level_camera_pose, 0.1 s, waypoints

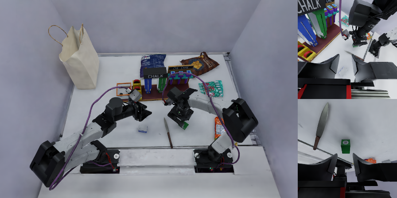R 197 892 353, 0 100 -1, 65 0 76, 54. L -12 772 377, 86 24 46, 52 -31 -80, 42. Camera 954, 0 87 49, 100 0 0
R549723338500600499565500576054 L497693344586524546552469420042

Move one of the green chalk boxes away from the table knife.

R549729340500600501566499575054 L497693344585524547552469421043
